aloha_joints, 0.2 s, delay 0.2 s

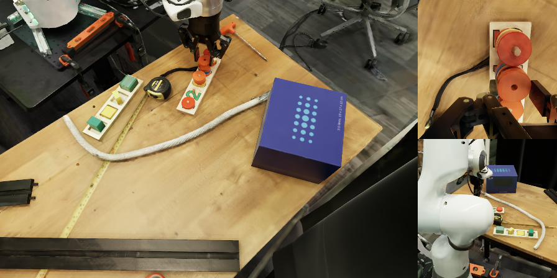R joints 15 21 0 -130 -2 151 89, 517 143 68, -1 0 -100, 95 32 -1, 35. Camera 878 -259 644, -29 34 -89, 76 65 0
[0.269, 0.364, 0.002, -2.273, -0.031, 2.643, 1.549, 0.45]

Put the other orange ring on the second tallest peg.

[0.269, 0.377, 0.002, -2.270, -0.031, 2.654, 1.549, 0.00]
